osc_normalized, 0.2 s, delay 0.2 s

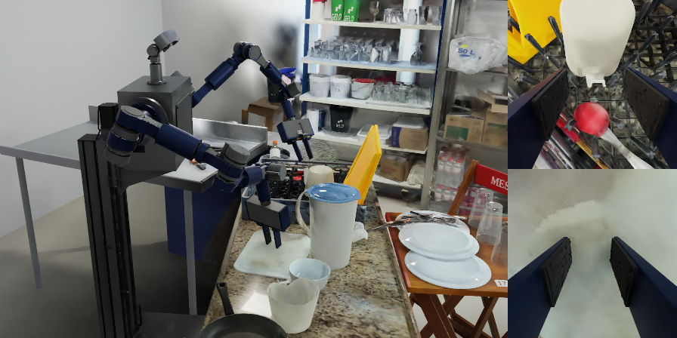R 411 -72 20, 15 21 -97, 82 -57 1, 36. L 511 487 154, 37 -47 -80, -77 -64 2, 50. Camera 521 -1774 918, -10 93 -34, 99 11 0

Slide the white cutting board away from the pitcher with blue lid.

[0.005, -0.037, 0.004, 0.002, -0.005, -0.004, 0.15, 0.000, 0.000, 0.000, 0.000, 0.000, 0.000, -0.17]
